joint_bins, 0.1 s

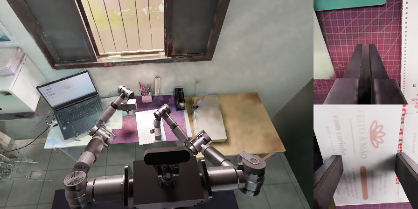R joints 148 -112 -118 -55 14 113 -54, 429 11 32, 0 2 -100, 100 4 0, 42. L joints -144 -93 136 -62 -36 104 -40, 613 227 92, 0 0 -100, -6 -100 0, 0. Camera -159 38 1314, 56 -3 -83, -8 -100 -2

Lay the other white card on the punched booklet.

128 128 128 128 128 128 129 132 128 128 128 128 128 128 128 1
